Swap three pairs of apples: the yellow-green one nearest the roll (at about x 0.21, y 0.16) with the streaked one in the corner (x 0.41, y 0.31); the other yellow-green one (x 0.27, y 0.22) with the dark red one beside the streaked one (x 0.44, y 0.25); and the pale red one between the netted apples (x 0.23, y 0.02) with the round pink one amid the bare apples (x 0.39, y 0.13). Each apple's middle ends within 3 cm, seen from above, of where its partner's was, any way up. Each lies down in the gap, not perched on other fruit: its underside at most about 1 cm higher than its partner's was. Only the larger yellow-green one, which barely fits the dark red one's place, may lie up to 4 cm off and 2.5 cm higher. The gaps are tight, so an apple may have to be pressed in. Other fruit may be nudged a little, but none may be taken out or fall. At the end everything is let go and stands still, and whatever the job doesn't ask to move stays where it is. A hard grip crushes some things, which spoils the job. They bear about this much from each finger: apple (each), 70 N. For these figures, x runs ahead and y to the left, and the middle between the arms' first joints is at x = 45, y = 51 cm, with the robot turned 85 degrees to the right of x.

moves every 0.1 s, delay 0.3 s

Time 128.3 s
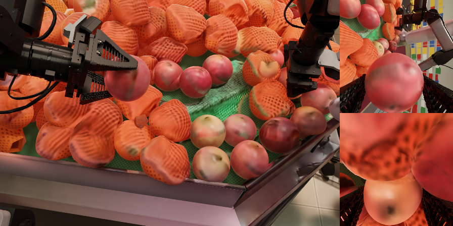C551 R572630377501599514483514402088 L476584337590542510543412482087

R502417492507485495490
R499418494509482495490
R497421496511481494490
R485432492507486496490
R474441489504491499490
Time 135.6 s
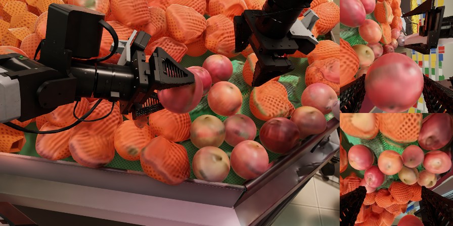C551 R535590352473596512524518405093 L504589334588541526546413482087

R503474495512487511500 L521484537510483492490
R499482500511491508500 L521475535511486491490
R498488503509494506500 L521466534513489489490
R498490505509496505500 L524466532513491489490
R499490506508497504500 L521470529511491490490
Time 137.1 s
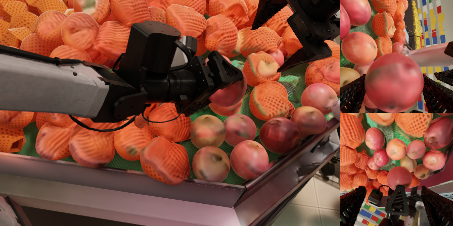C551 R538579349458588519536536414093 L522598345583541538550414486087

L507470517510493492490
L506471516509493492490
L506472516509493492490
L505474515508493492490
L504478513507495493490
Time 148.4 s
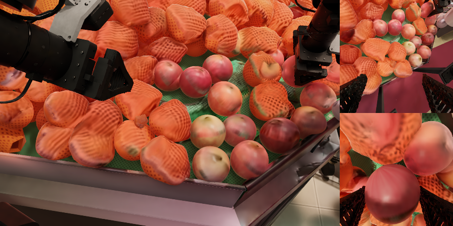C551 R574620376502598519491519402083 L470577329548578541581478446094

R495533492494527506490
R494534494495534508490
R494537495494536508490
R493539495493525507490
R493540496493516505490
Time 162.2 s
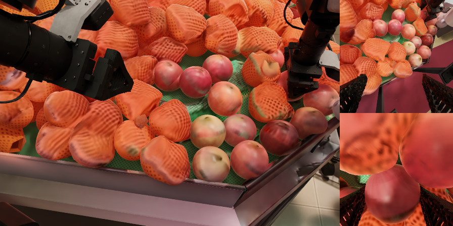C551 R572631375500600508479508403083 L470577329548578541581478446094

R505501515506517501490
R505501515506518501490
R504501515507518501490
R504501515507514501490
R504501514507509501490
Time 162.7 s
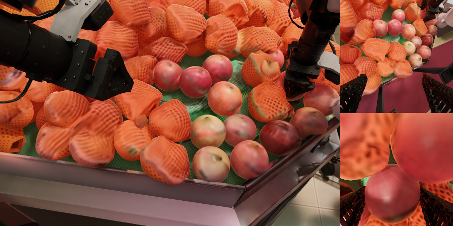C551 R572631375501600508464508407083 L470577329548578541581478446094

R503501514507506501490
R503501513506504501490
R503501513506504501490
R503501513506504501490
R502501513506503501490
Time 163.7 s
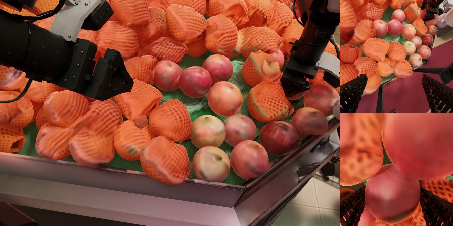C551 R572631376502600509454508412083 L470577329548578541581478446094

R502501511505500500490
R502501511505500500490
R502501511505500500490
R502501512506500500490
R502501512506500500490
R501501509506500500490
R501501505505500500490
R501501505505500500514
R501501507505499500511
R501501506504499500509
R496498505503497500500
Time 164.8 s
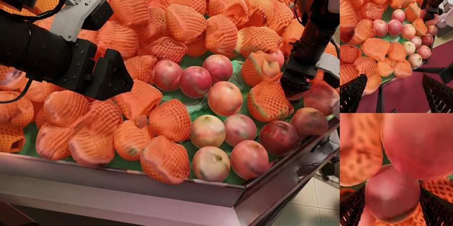C551 R573631376502599510452510413085 L470577329548578541581478446094

R494496507504495500500
R494495508504495500500
R494495508504495500500
R494494508504495500500
R495483507504496500500
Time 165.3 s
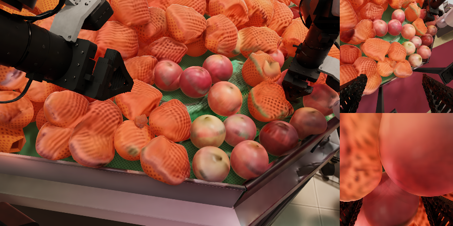C551 R575632375502599510449510415093 L470577329548578541581478446094

R495472506503497500500
R496458505503498501500
R497444504503499501500
R496437499
R495435492
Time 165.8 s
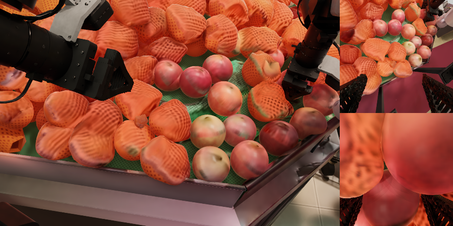C551 R574630376502599511452511413093 L470577329548578541581478446094

R493439486503493499500
R490442484504487497500
R489448483506481496500
R490453484507477495500
R491460482507475494500
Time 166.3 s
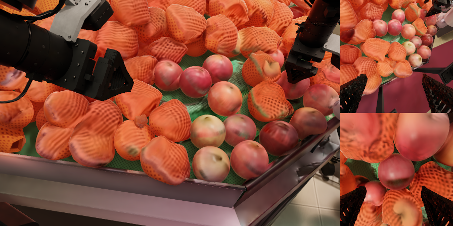C551 R570614376501599514459513410093 L470577329548578541581478446094

R490465479507474493500
R489468480507473493500
R489467483509473493500
R490466487510473493500
R490466487511473493500
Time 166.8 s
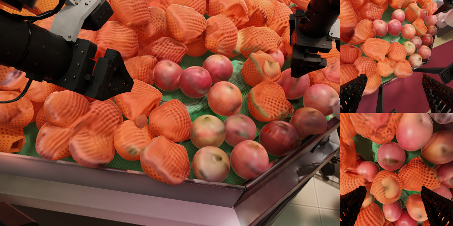C551 R563605368500598518490518402093 L470577329548578541581478446094

R489466489511473493500
R489467489512473493500
R488467490512473493500
R488467489512473493500
R488466490512473494500
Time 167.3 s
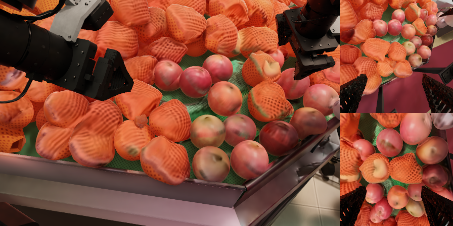C551 R557598362498597523522523405093 L470577329548578541581478446094

R488467489512473494500
R490469490511475495500
R490472490511478496500
R495477494509485497500
R498482497507491499500
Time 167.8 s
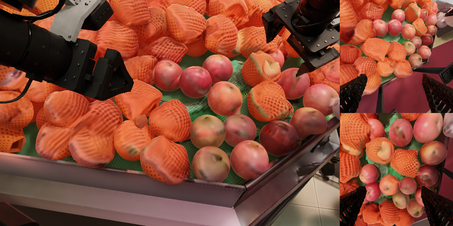C551 R551591357495595530553528420093 L470577329548578541581478446094

R501484501506496500500
R501485501506498500500
R501485501505499501500
R501485501505499501500
R501486502505500501500
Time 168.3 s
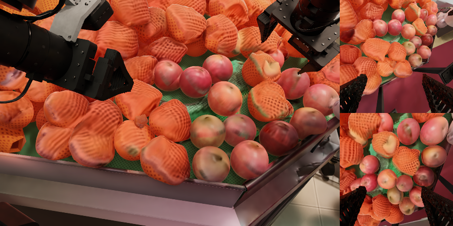C551 R549589355494595532564528428093 L470577329548578541581478446094

R501488502505500501500
R501491503503500501500
R501495503
R500498504
R500498504
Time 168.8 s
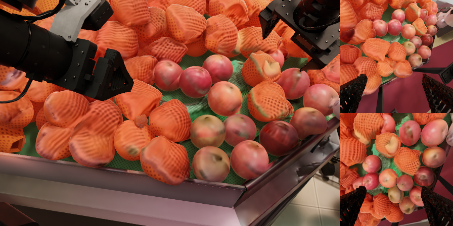C551 R549586354493593535565531430093 L470577329548578541581478446094

R500498504
R500498503
R500499503
R501501502
R501502502
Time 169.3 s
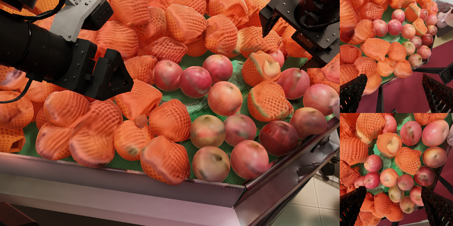C551 R549585355492593536565532431093 L470577329548578541581478446094

R501502501
R501502501
R501502501
R501502501
R501502501
R500502501
R500502501
R500502501
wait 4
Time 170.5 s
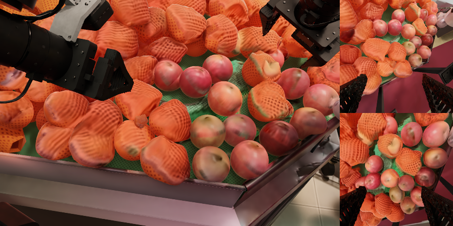C551 R549585355492593536565532431093 L470577329548578541581478446094

hold
hold
hold
hold
hold
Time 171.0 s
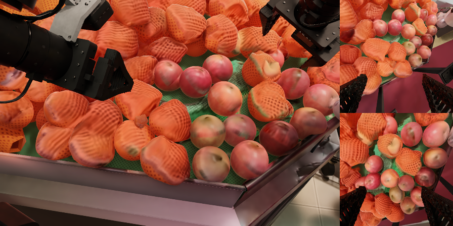C551 R549585355492593536565532431093 L470577329548578541581478446094

hold
hold
hold
hold
hold
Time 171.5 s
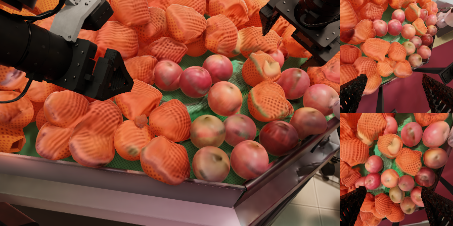C551 R549585355492593536565532431093 L470577329548578541581478446094

done
